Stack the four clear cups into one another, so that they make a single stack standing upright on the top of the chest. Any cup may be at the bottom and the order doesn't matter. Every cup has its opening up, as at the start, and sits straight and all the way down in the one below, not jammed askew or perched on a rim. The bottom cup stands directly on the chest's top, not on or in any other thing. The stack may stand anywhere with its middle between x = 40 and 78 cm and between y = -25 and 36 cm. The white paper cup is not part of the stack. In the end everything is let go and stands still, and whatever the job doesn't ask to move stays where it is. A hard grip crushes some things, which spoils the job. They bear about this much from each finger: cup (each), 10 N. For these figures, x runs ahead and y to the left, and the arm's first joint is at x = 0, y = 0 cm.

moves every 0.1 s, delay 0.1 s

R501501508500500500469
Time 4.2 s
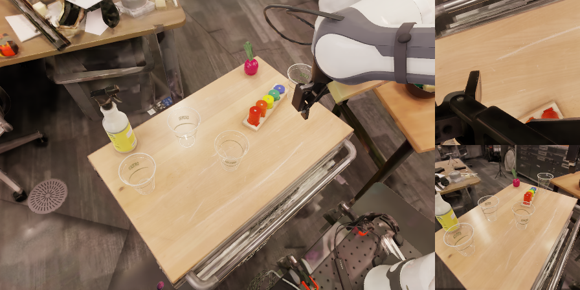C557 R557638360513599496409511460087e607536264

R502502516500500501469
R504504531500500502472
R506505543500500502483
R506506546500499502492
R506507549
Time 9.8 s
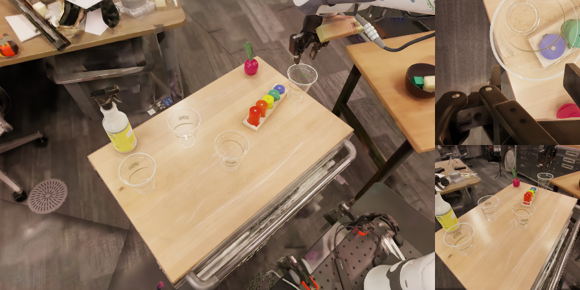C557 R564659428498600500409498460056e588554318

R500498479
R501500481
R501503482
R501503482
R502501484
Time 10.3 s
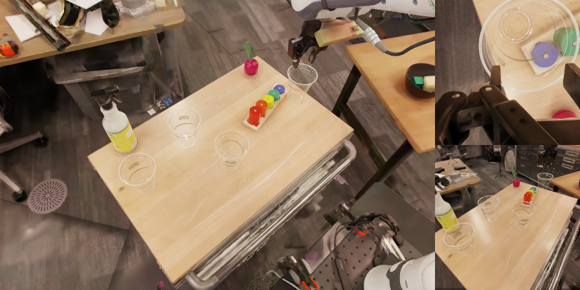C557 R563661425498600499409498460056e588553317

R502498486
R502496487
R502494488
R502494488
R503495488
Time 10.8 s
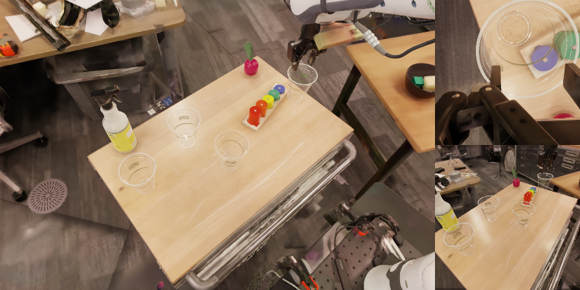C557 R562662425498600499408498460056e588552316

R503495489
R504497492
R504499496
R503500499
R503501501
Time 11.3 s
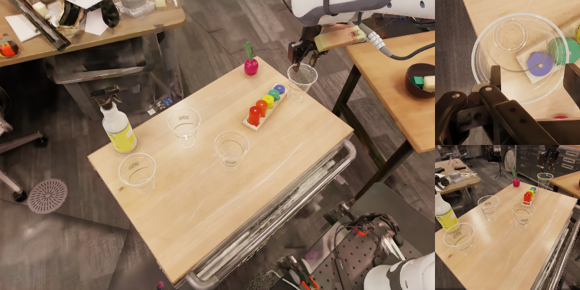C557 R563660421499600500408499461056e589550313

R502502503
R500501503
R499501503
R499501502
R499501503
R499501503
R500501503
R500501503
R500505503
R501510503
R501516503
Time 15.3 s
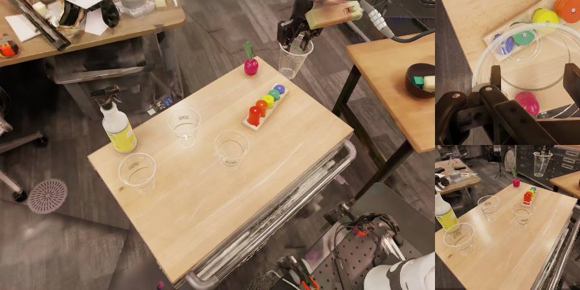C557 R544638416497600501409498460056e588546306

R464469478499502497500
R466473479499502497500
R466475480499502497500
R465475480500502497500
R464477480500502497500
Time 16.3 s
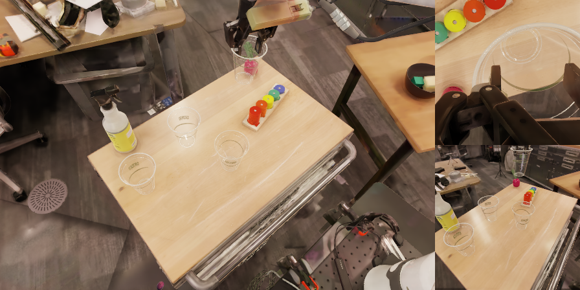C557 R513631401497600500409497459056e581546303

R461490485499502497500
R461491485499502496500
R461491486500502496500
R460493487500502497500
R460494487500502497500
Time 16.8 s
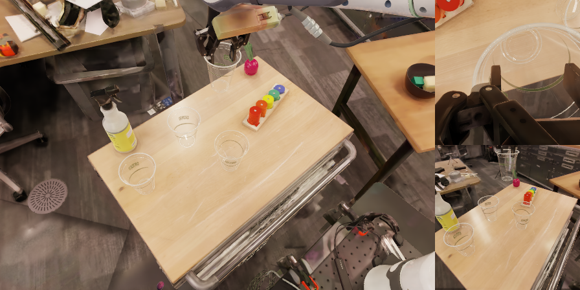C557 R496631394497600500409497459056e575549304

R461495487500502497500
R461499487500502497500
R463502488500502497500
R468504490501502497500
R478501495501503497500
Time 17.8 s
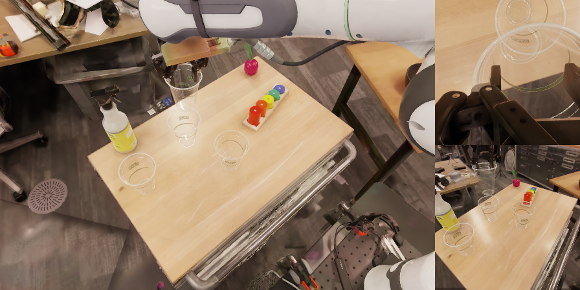C557 R475640385499600498409498460056e565556307

R493497504502502499500
R495496504502502499500
R497497504502502499500
R497498505502502499500
R498498504502502499500
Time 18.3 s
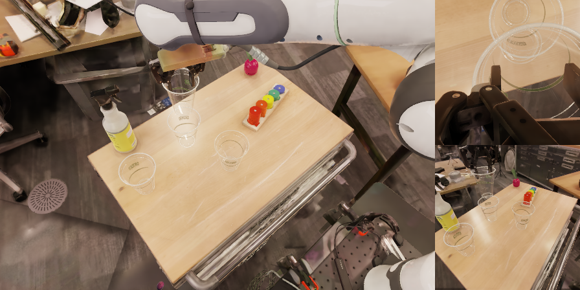C557 R473643384499600498409498460056e564558308

R498496504502502499500
R499494504502502499500
R499492504502502499500
R500490504503502499500
R500490504503502499500
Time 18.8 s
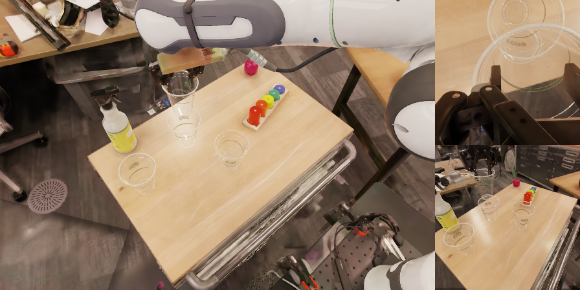C557 R473645385499600498408499460056e563558308

R500491502
R500493501
R502495500
R503497499
R503498498
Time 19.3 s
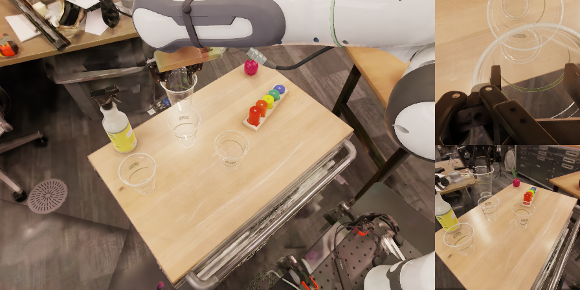C557 R472643386499600501408500461056e563558308

R503499498
R503499498
R503499498
R503499498
R502499498
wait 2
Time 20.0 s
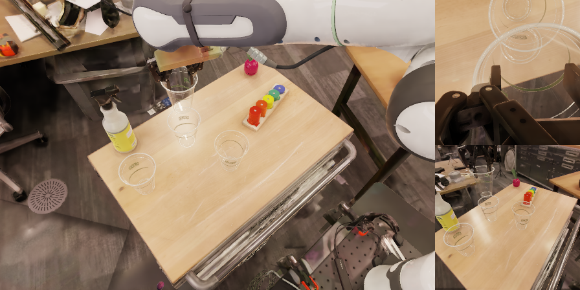C557 R472642386500600500408500461056e563558308

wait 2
R501501495
R502501490
R502501485501500499500
R502500483
R501500485
R501500487
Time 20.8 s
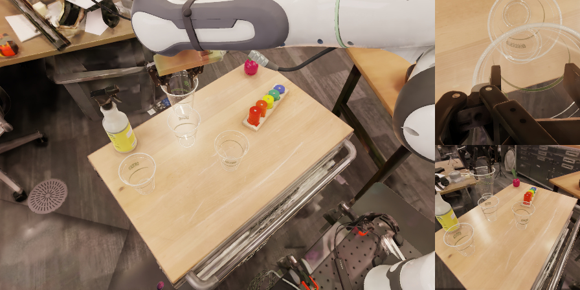C557 R473642381502600500408502461056e564556306

R501500491
R501501492503500501500
R500501493503500501500
R499501493503500501500
R498501495
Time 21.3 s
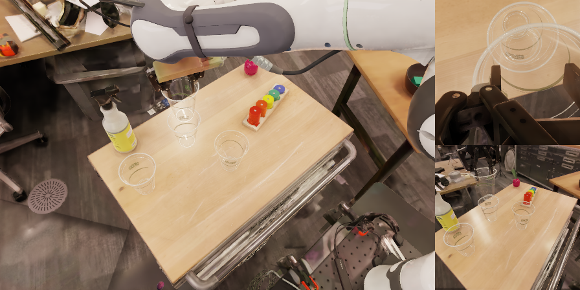C557 R474642377503600501408503461056e565554304

R498501498
R497501501
R497501502
R497501502
R497501502
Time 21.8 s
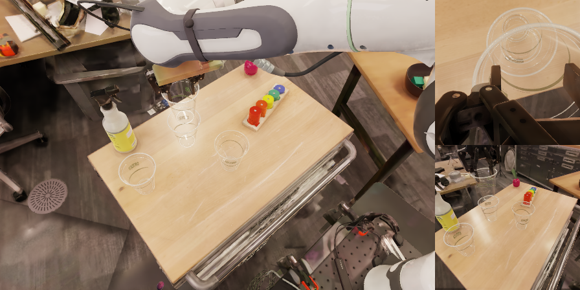C557 R474642377503600502408503461056e565554303

R498501502
hold
hold
hold
hold
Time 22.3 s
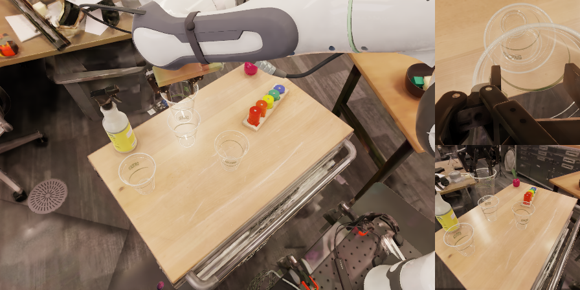C557 R473642377502600503408503461056e566553303

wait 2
R500507500
R499514500
R499527500
R499538501
R498546502
R497547503
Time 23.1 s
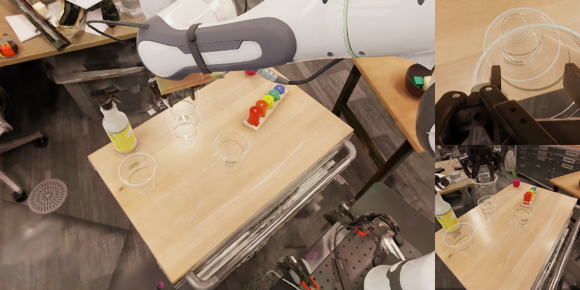C557 R474652376502600503408503461056e565554304

R497538504
R496532504
R496526504
R496523505
R497519505
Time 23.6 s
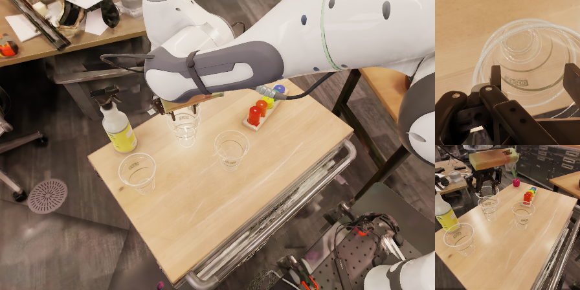C557 R474662376502600503408503461056e563556305

R497517505
R497515505
R497515505
R497515505
R497513505
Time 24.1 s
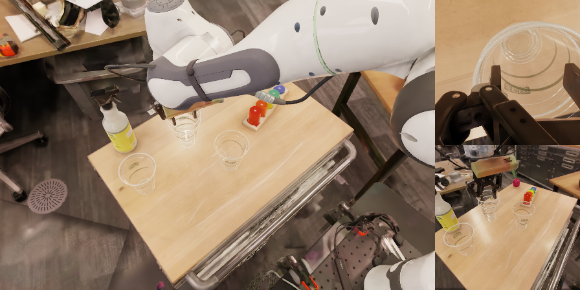C557 R474666376501600503408502461056e562557306

R497513506
R497513506
R497511506
R497509506
R497507506500501499494
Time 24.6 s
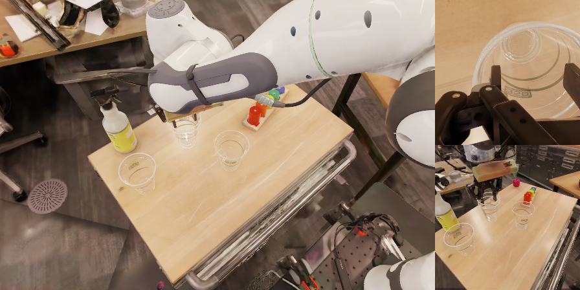C557 R474668376502600503408503461055e562558307

R497506506500501500494
R497505506
R496503505
R496502504
R500500500
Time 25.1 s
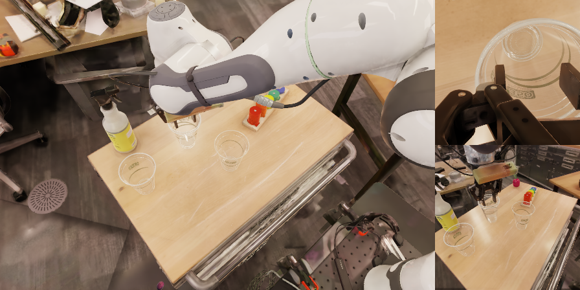C557 R473670377502600503408503461050e561559307

R500500500
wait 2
R501492499
R501484499
R499467495
R499452491
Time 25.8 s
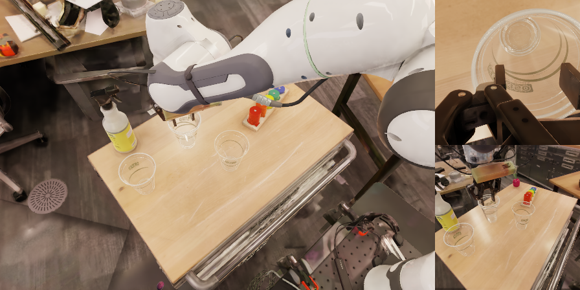C557 R472668378501600504408502462050e561559307

R493453476
R487461463
R482473454
R480485450498500499506
R481492451498500498506
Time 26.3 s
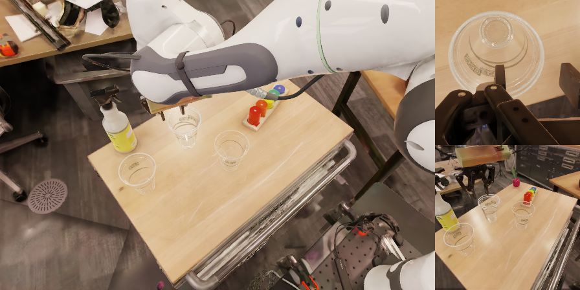C557 R465656369500600504408501461050e561556303

R482494453498500498506
R482495454
R481495455498500498500
R481495457
R480499458
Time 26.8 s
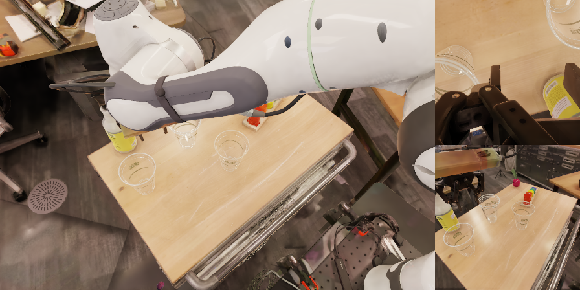C557 R455655353499600503408500462056e558556299

R480503460498500499500
R482506464
R487506474
R490509481
R492510485
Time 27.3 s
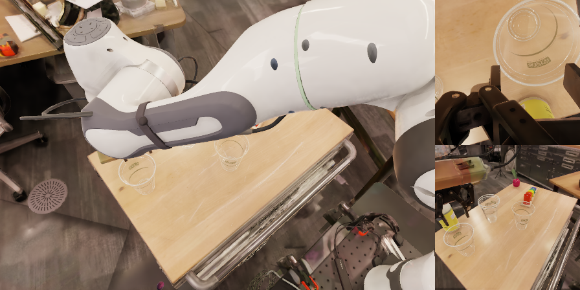C557 R448657341500600501408500462056e555558297

R493511487
R493510488
R493509489
R494506491
R495505493499499500500
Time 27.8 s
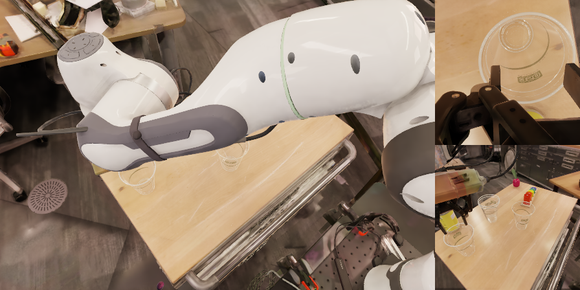C557 R446661338500600501408501462056e553559296

R496506494
R497507495
R497508495
R498506495
R498503495
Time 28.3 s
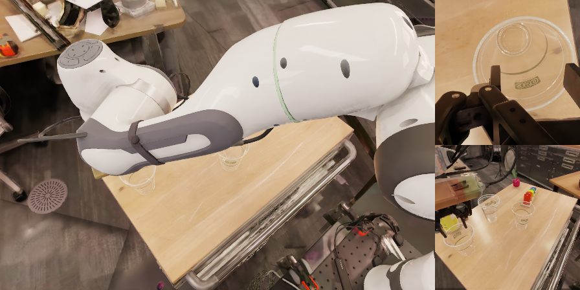C557 R445664338501600500408501462056e552560297

R498500495
R499499495
R499499495
R499499495
R499499496
R500499498
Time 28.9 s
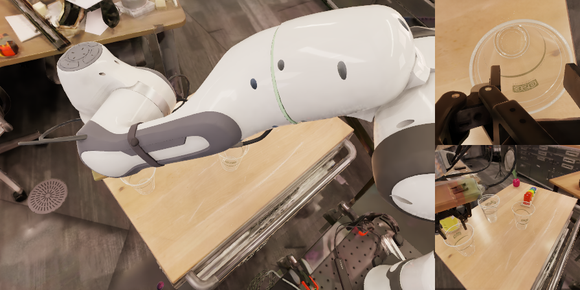C557 R445664336500600500408500461056e552561297

hold
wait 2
R503503503
R505506506
R506513506
R506520505
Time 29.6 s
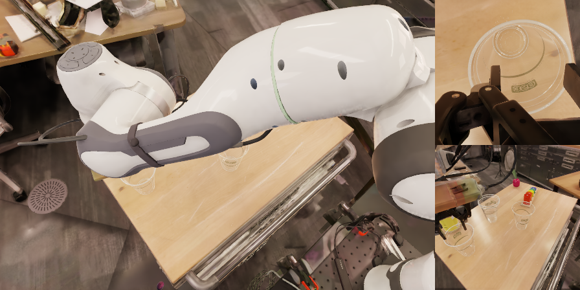C557 R445665338500600500408500462056e551561297

R505525502
R504526501
R503523500
R503519500
R503514501
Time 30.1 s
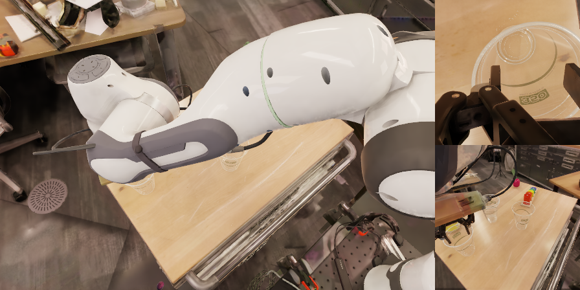C557 R445672338500600500408500461056e550563298

R504511501
R504509501
R505508500
R505508500
R505508500
R505508500
R505508500
R505508500
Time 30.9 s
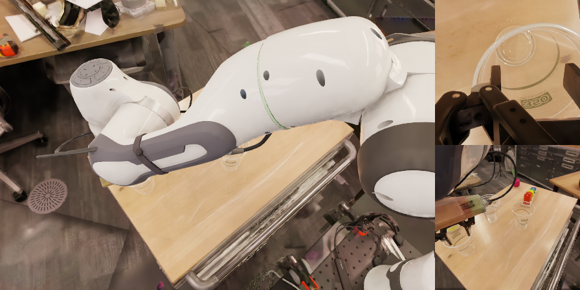C557 R445673338500600500408500461056e550563299

R505507500
R504499500
R504491500
R504472500
R504453499
R507433502
R509418504
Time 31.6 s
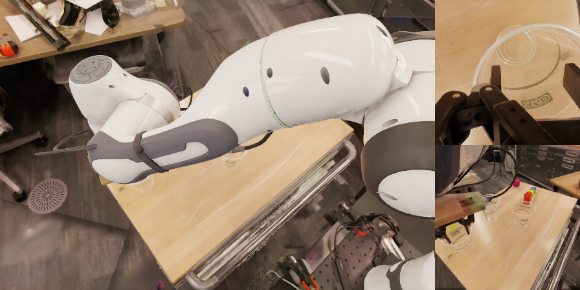C557 R445667339500600501408500462056e552561298

R515415513
R521419520
R526437526
R528453529497499500500
R528465528496499500500
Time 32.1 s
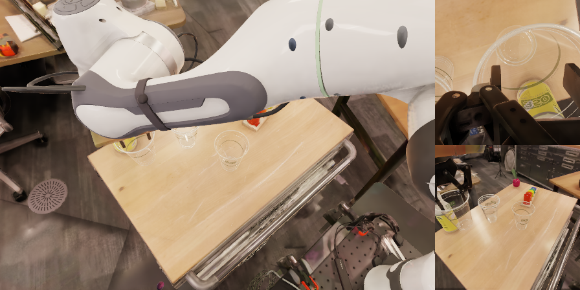C557 R452643348500600503407501462056e559555297

R528475528496499500500
R528480529497498500500
R528482528497498500500
R530485528497498500500
R529486526496499500500
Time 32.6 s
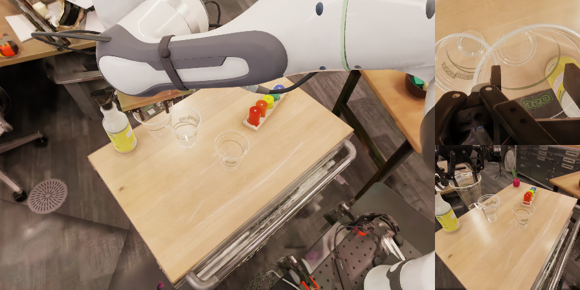C557 R462639363500600503407501462056e563553299

R527487522496499500500
R521488513496498500500
R517489509497498501500
R514490505497498501500
R513491504497499501500
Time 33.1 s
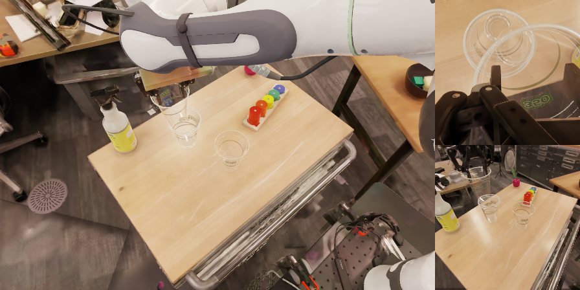C557 R469640373501600502407502462056e565553302

R512492503497499501500
R511492501497499501500
R508491499497498501500
R506493498497498501500
R505494497497498501500
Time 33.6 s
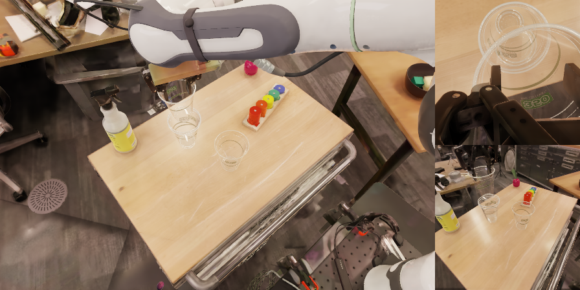C557 R472640376501600502407502462056e566553303

R505496497497499502500
R504497498497499502500
R503496497498499502500
R501494497498499502500
R499492496498499502500
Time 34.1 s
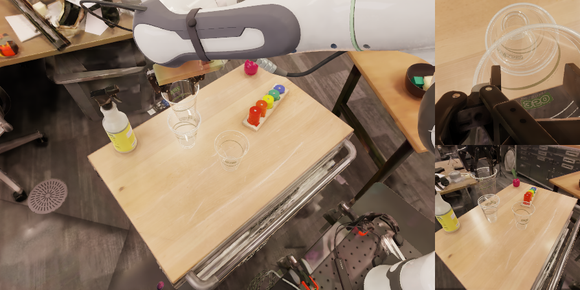C557 R474642377502600501407503462056e566553303

R498491496498499502500
R498491496498499502500
R498491496498499502500
R499491497
R500492498
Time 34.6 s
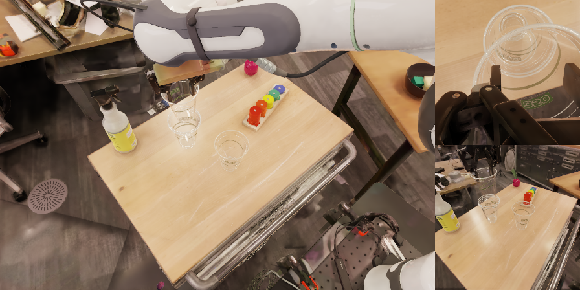C557 R474642376501600500408501462056e566553303

R500493498
R501496498
R501499498
R501501498
R501501499
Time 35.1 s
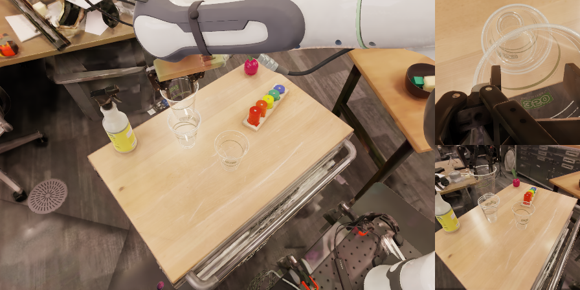C557 R474640376500600500408500461056e567552303

hold
hold
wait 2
R499507500500500502500
R498513500
R498528500499500504500
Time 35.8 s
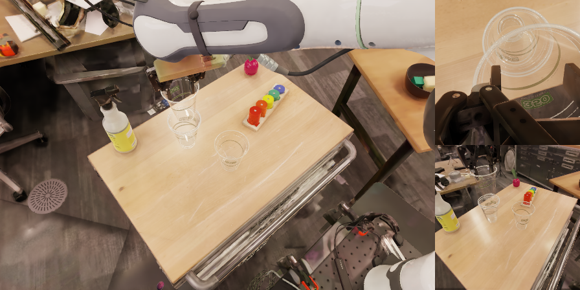C557 R474640375500600499408500461056e567553303

R498541501499500505500
R499550502500500504500
R499550503
R499540502
R498533502
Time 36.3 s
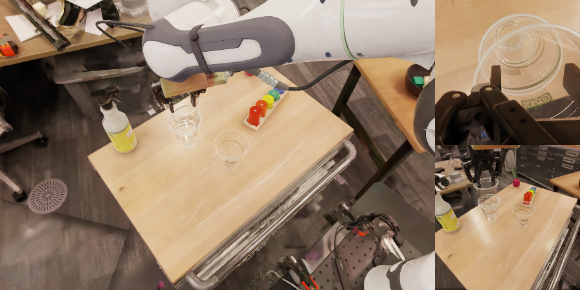C557 R474654375498600497408497461056e566554304

R498527502
R498523502
R498519502
R498517503
R498516503
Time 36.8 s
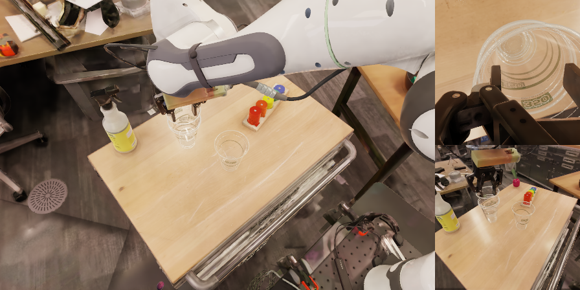C557 R474662375498600497408497462056e564556306

R498515503
R498516502
R498513502
R498513502
R498513502
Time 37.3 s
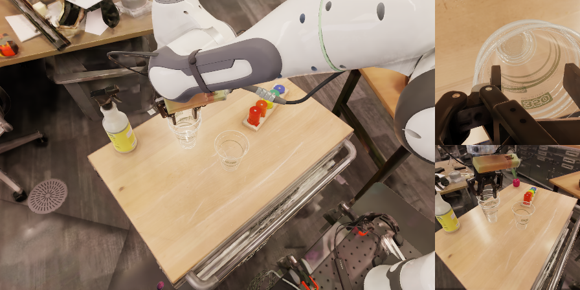C557 R474664375498600497408497462056e563557306

R498512502
R498510502
R498508502501500502494
R498507502501500502494
R498506502
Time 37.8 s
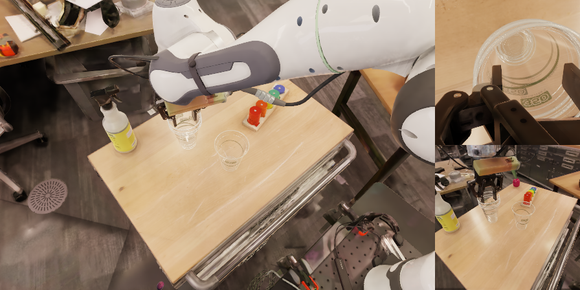C557 R474666375498600498408497462049e563557307

R499506502
R500504501
R500500500
R500500500
hold
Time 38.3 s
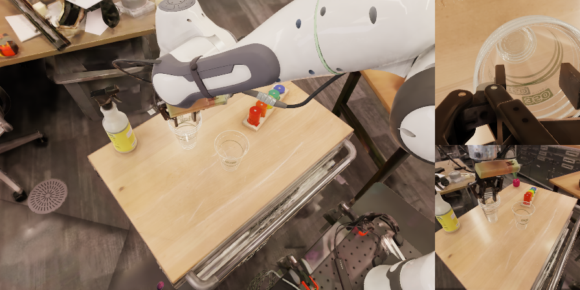C557 R474668376496600499408496462049e563557307

hold
hold
R499499498
hold
hold
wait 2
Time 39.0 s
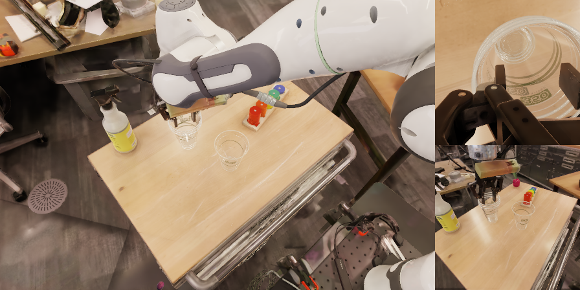C557 R474667376496600498408496462049e564556306

hold
R501491500
R500483500
R505465497
R510449494
R524452485
R535461478
R545475471499500497500
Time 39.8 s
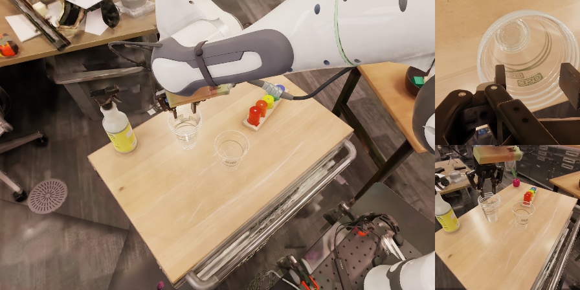C557 R477654374495600500408495462049e569552302

R539487474
R541493473499500497507
R543495472499500498507
R547496471
R537495477
